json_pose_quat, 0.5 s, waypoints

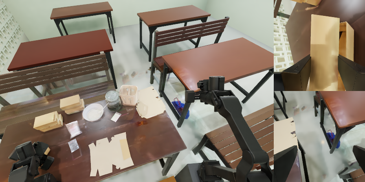R 354 -407 275, 76 -1 -65, -2 -100 -1, 86. L 156 518 91, 51 55 -66, -19 -68 -71, 35. Camera -111 -55 854, 67 -2 -75, -6 -100 -3
{"right": {"position": [0.354, -0.407, 0.275], "rotation": [0.001, 0.907, -0.013, 0.421], "gripper": 0.086}, "left": {"position": [0.156, 0.518, 0.091], "rotation": [0.353, -0.892, 0.190, -0.209], "gripper": 0.035}}

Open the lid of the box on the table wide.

{"left": {"position": [0.159, 0.529, 0.108], "rotation": [0.272, -0.923, 0.176, -0.206], "gripper": 0.032}}
